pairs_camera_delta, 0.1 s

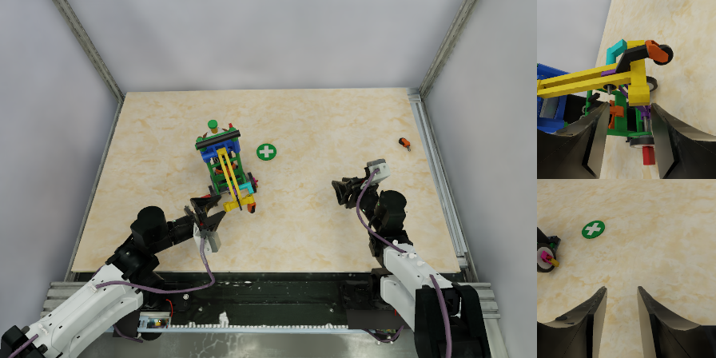R 205 5 927, -42 -71 56, 90 -24 37, 31. L -127 72 862, 86 -36 37, 21 90 38, 44. Camera 946, -4 -49 -87

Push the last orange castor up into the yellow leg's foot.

R: position x=+16 y=-8 z=+6 rotation rx=+0.1 ry=+1.2 rz=-4.1 grip=-1 | L: position x=-7 y=+13 z=+3 rotation rx=-2.6 ry=-0.8 rz=+2.3 grip=+1
